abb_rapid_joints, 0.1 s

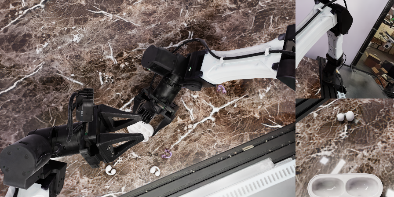R joints 55 136 81 -1 -59 -50, 193 74 16, -49 77 -42, 85 52 -3, 68. L joints -34 84 28 75 68 -47, 169 95 268, -22 -97 12, -83 25 49, 40. Camera 124 88 753, 17 -7 -98, -38 -93 0
T_ROB_R: MoveAbsJ [55.5,135.9,80.8,-1.0,-59.3,-49.8], vmax, fine, tool0;
T_ROB_R: g_MoveTo 68.4;
T_ROB_L: MoveAbsJ [-34.1,84.0,28.3,74.7,67.6,-47.2], vmax, fine, tool0;
T_ROB_L: g_MoveTo 40.3;

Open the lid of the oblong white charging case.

T_ROB_R: MoveAbsJ [55.6,135.9,81.4,-0.8,-57.7,-50.4], vmax, fine, tool0;
T_ROB_R: g_MoveTo 64.2;
T_ROB_L: g_MoveTo 40.5;
